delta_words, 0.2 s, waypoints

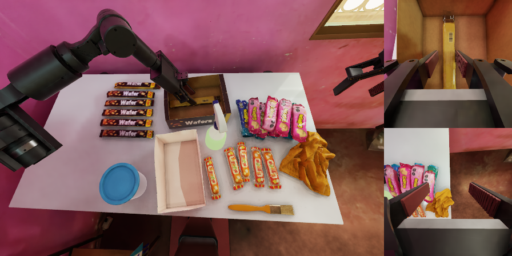R 439 398 268, 1 100 3, 100 -1 -8, 85. L -29 539 366, 45 89 6, 9 2 -100, 40. Camera 582, -5 92 39, 100 5 0

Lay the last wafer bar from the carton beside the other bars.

R left 2 down 2 near 2 L left 3 down 1 tipnear 1 tipright 1 open 2
